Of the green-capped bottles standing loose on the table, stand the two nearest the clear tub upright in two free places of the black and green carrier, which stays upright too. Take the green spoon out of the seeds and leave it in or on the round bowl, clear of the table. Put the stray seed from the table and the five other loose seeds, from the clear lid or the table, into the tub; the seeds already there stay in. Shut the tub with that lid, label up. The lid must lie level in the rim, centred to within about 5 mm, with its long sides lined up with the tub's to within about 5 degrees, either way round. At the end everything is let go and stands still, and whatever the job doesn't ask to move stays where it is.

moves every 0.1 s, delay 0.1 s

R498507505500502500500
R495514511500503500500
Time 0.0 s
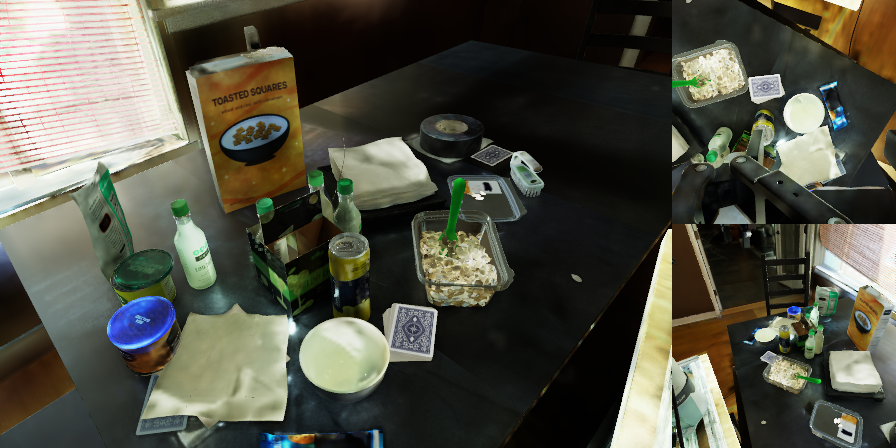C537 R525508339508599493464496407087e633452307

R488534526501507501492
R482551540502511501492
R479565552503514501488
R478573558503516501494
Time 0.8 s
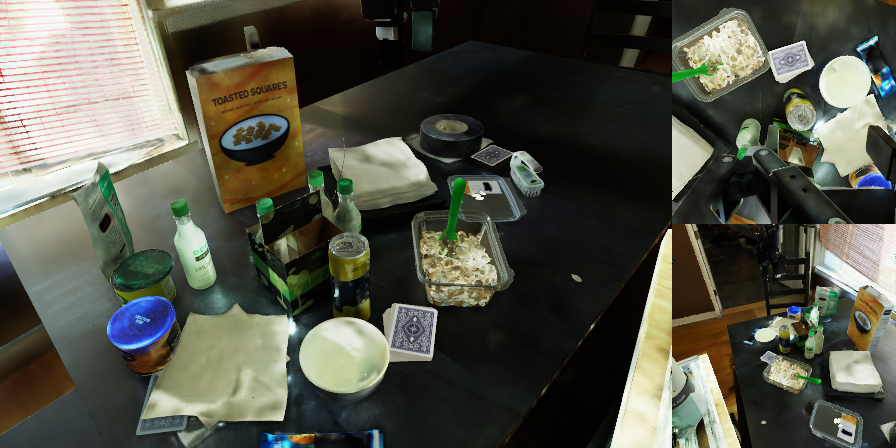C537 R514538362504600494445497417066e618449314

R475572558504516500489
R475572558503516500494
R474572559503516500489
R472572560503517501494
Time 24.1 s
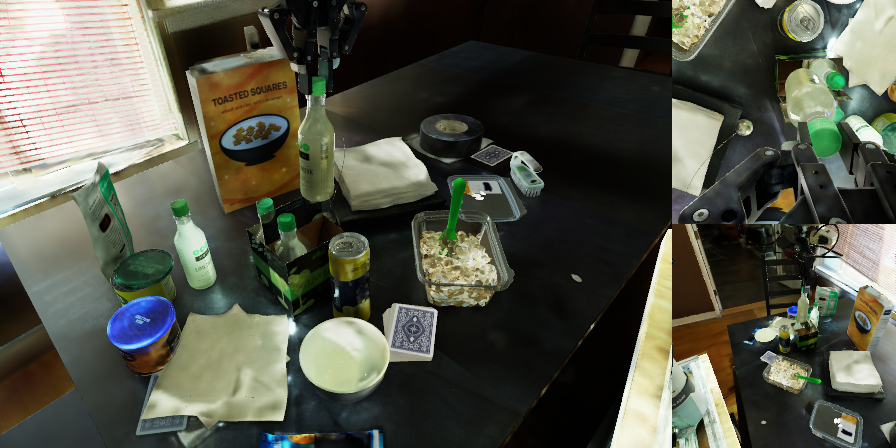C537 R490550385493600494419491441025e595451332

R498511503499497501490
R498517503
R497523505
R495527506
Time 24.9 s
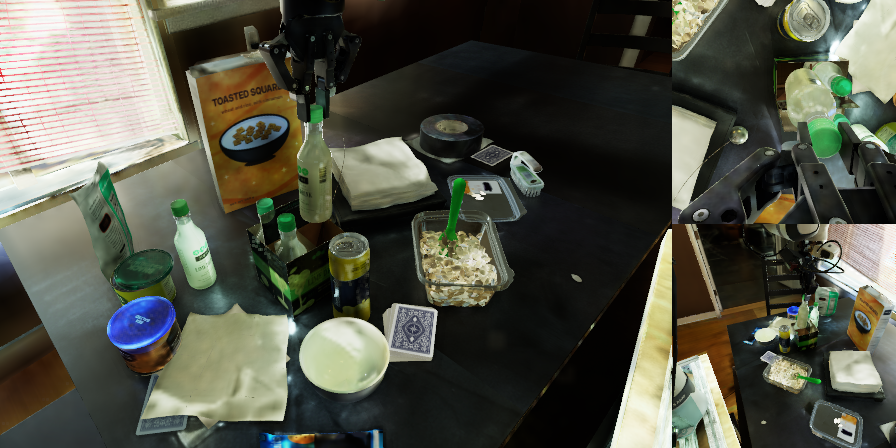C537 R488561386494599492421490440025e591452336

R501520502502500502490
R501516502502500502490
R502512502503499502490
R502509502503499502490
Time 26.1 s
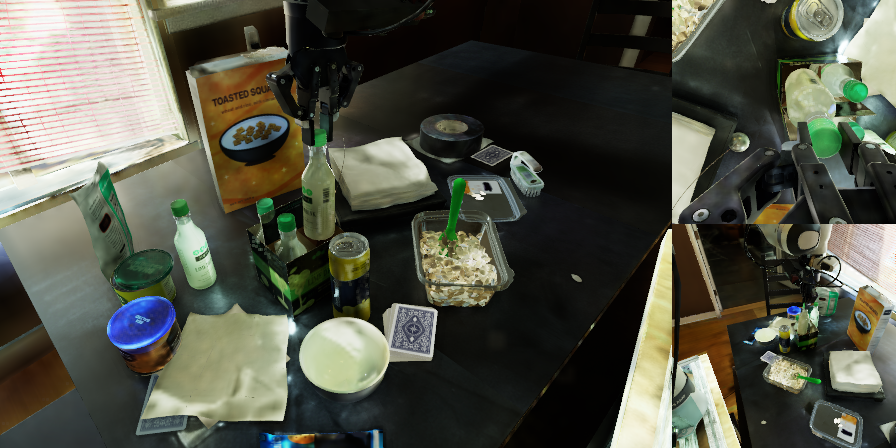C537 R489569388494599491421490440025e588454338

R504507501503500502490
R502509500503500501490
R500513498504500500490
R497516497505500499490
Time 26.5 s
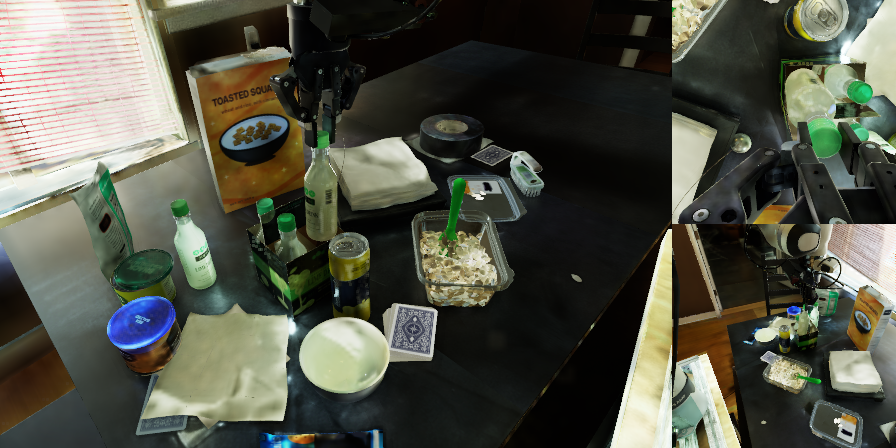C537 R490570388494599491421490440025e588454338

R495520496506500498490
R494523496507500497490
R494528496507501497490
R493531498507501497490
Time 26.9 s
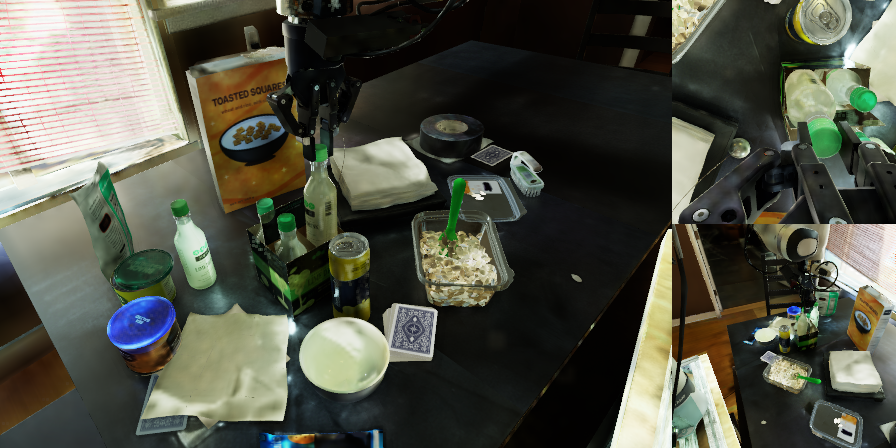C537 R489575386497600493421493439025e585455339

R495534500506501498490
R496535501505501499490
R498534502504501500490
R499533501504501500490
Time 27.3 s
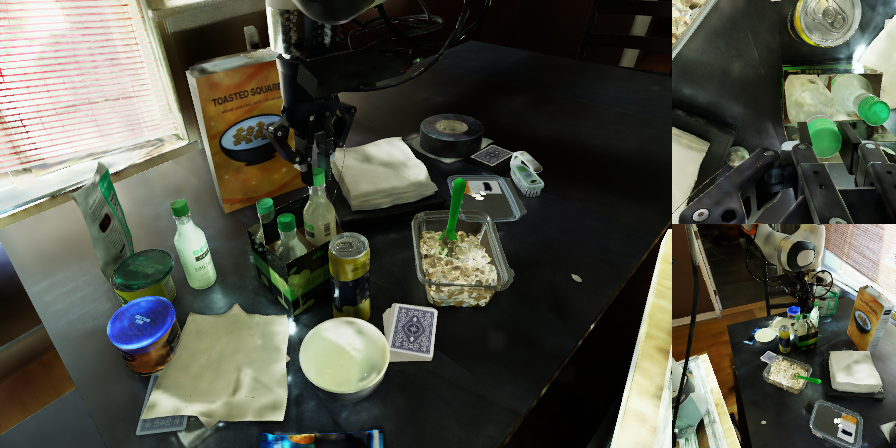C537 R487585385500600495421497439025e580458342

R500528501504500501490
R501523500505500501490
R502517499505500501490
R503512499505500501490
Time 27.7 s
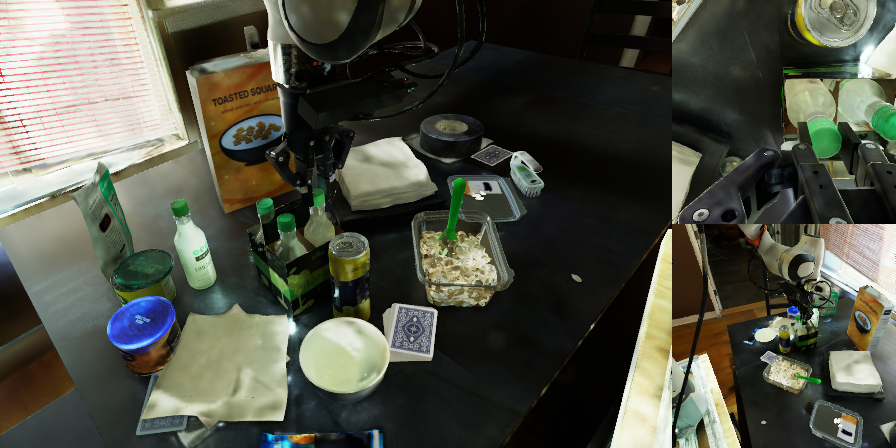C537 R487592385500600495421497439025e577460345

R503507499504501501490
R503504500504501501490
R503502500504501501490
R502502500504500501490
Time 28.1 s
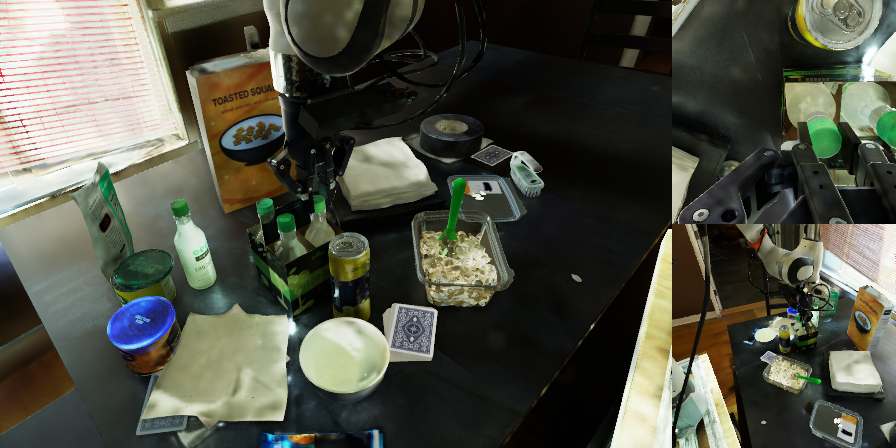C537 R487594385500600495421497439025e576461345

R502502500504500501490
R502502500504500501490
R503501500504501500490
R503500500
R503498500
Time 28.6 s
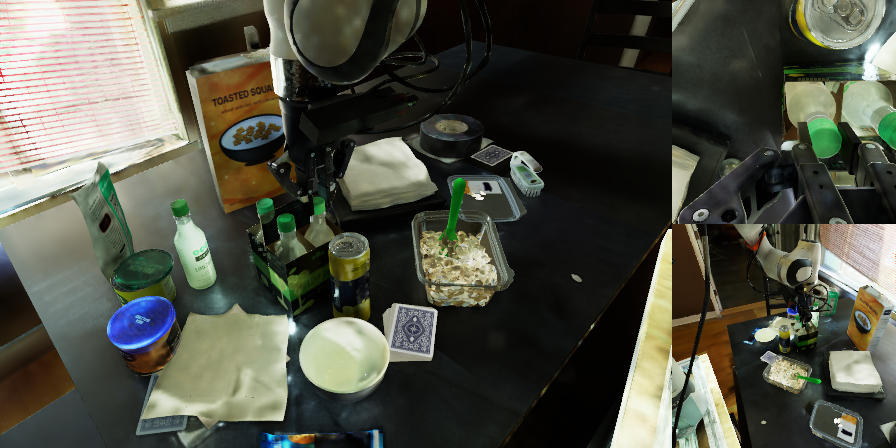C537 R487595385499600498421498439025e575461345

R504498501
R504498501
R503498501
R502498501
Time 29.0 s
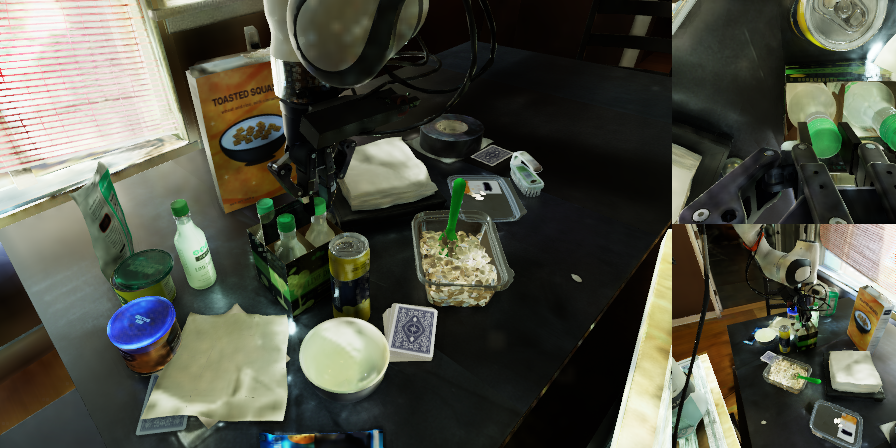C537 R487595385499600499420499439025e576461344

R501498500
hold
hold
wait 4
R500500500500499500515
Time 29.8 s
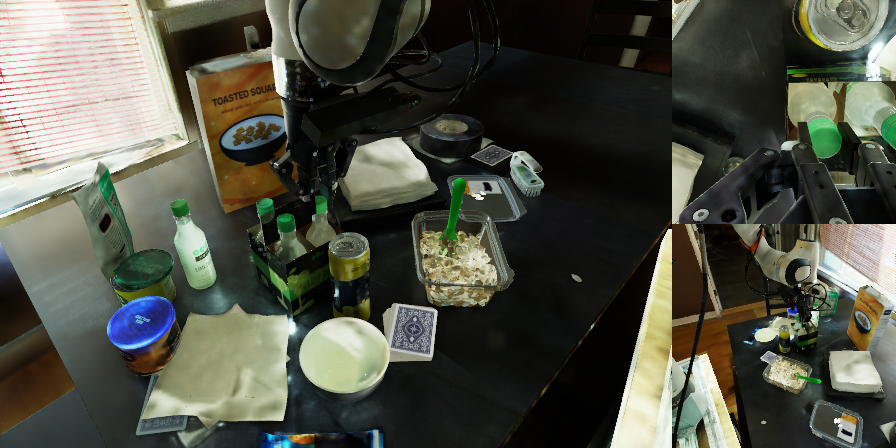C537 R488595385499600499420499439025e576460344

R500500500500499500515
R500500500500499500515
R500500499499500500508
R501494499
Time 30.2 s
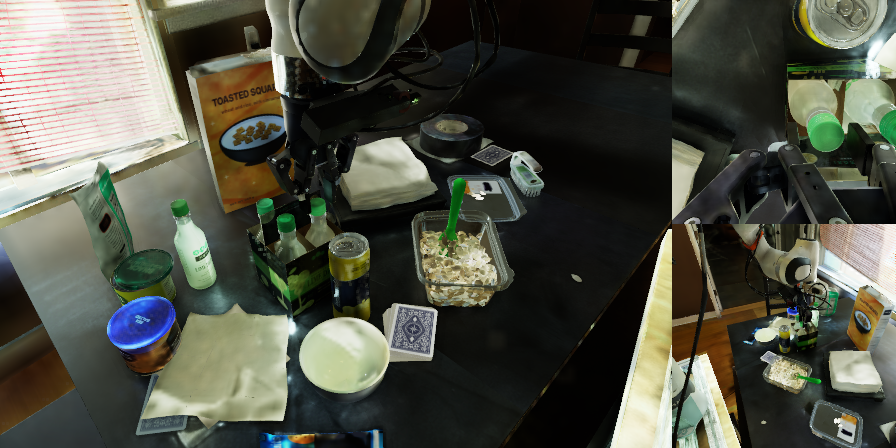C537 R487594385499600500421499439040e577460343

R502488498
R514473505499504499500
R526461511499508499500
R547472521498520499500
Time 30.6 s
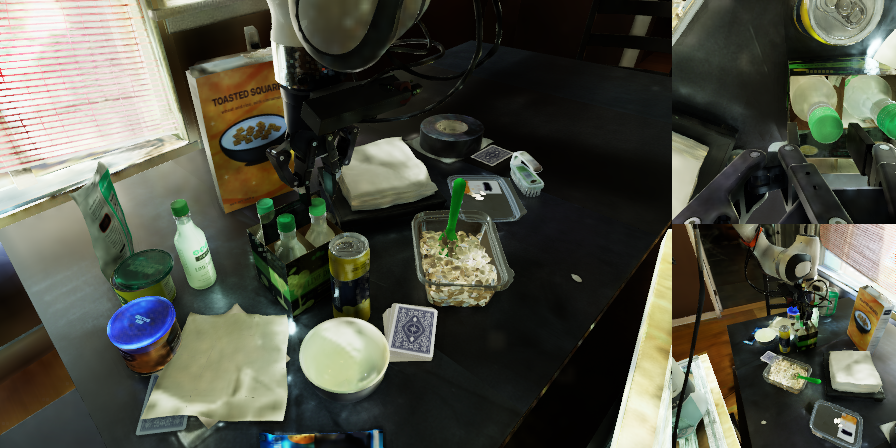C537 R488590386499600500420499440040e579458342

R565488528498531500500
R576509531497537500500
R580522531497538500500
R576528532498538501500
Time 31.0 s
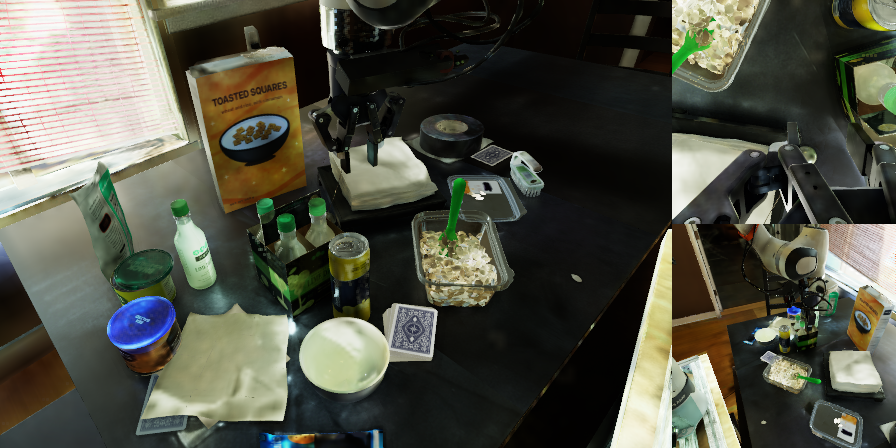C537 R507585397501600500407501464040e588454340

R572529532499538502500
R568528532500538503500
R566526532500537503500
R557522528500533502500
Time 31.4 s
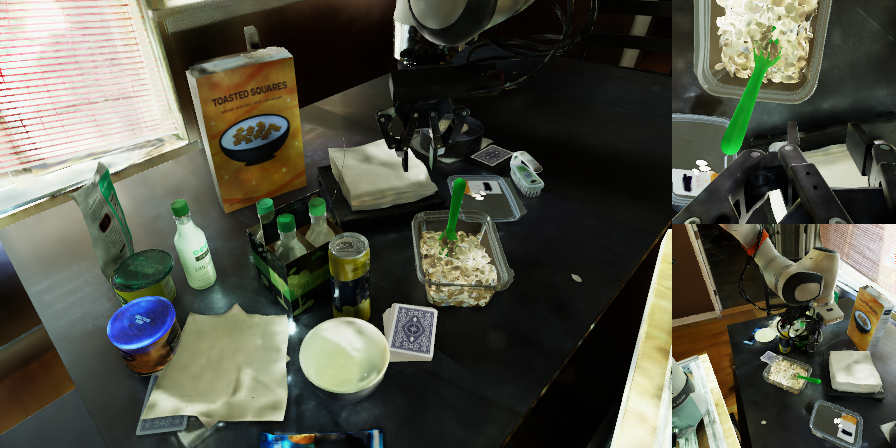C537 R533595409502600499400502506040e593453342

R549519526500529502500
R532514519500522502500
R519512514500516502500
R507509508501510502500
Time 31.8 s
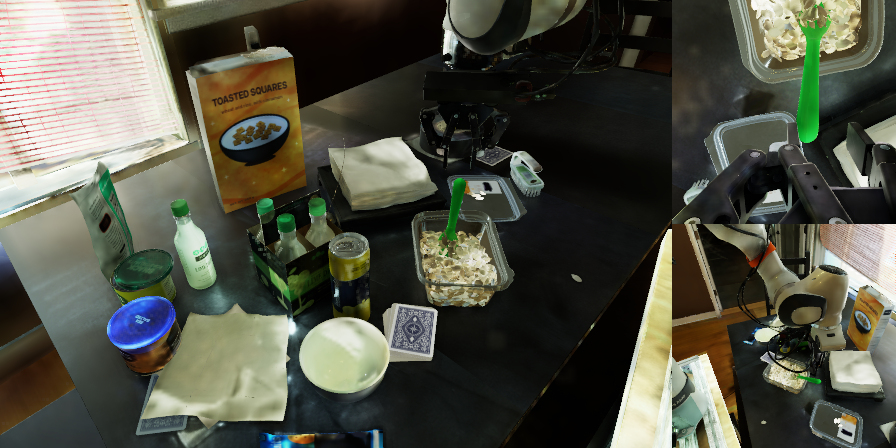C537 R548598416502600499404502529040e596453344

R499508505501506502500
R496507504500504502500
R495506504500503502500
R495506504
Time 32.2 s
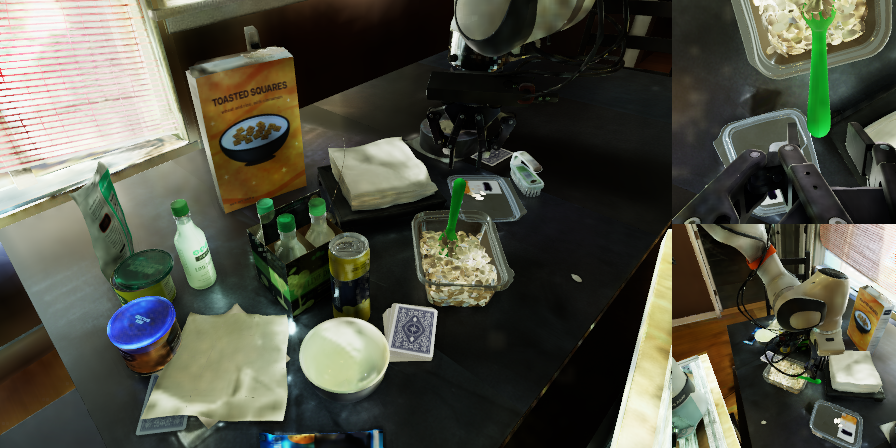C537 R549599416501600499405501532040e596453345

R495506504
R496506504
R497505503
R497503502
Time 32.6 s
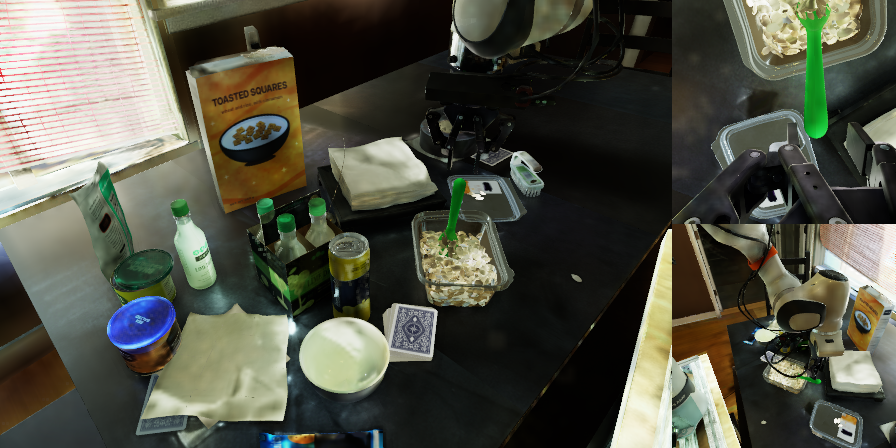C537 R549600417500600500406500535040e595454345

R498501502
R498499502
R498498502
R499498501
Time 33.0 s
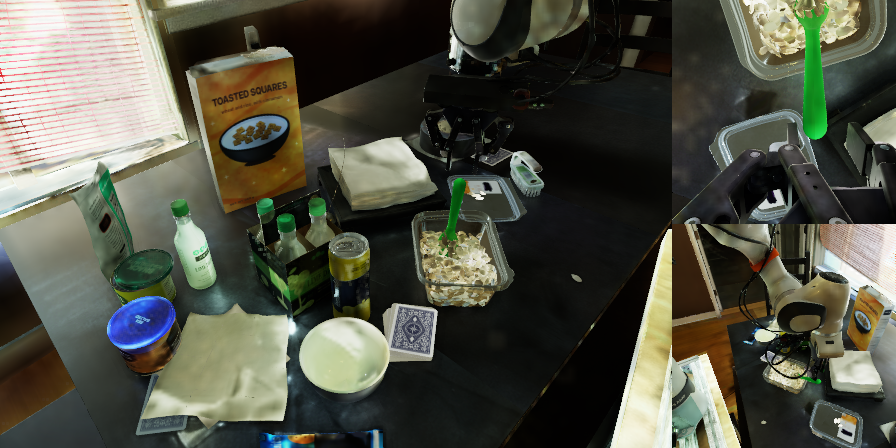C537 R548600417500600500406500535040e595454346

hold
hold
hold
hold
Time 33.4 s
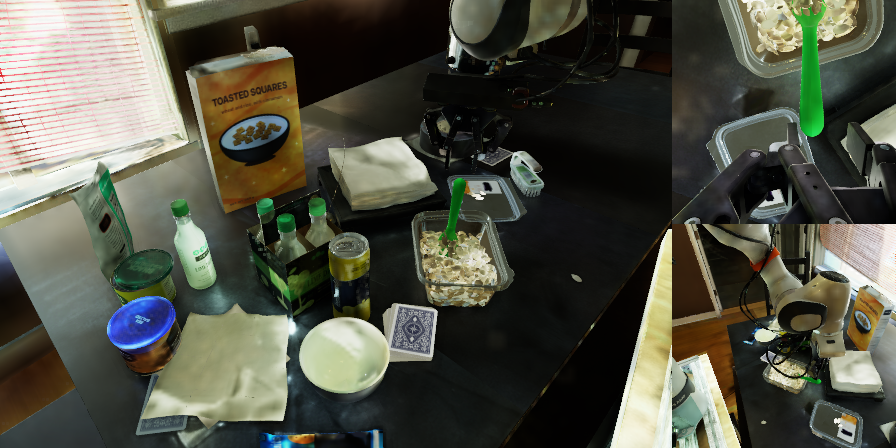C537 R548600418499600500406499534040e595454346

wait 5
R501509498
R501518497
R501528497
R501535499
